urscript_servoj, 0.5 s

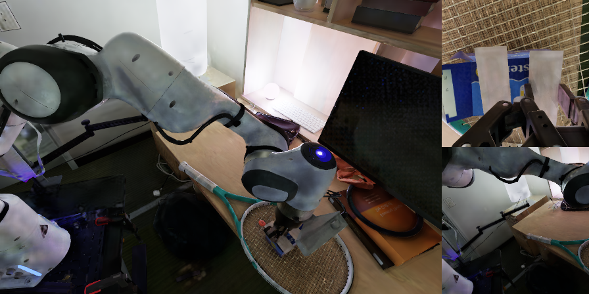R joints 11 47 -28 -90 26 129 -134, 674 -143 76, -2 1 -100, -96 -28 2, 34. Camera 432 -379 715, 19 70 -69, 97 -26 0
servoj([0.1849, 0.8227, -0.4837, -1.5714, 0.4610, 2.2590, -2.3416])
rq_move(156)

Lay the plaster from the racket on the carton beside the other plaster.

servoj([0.1901, 0.8132, -0.4760, -1.5912, 0.4499, 2.2981, -2.3826])
rq_move(254)
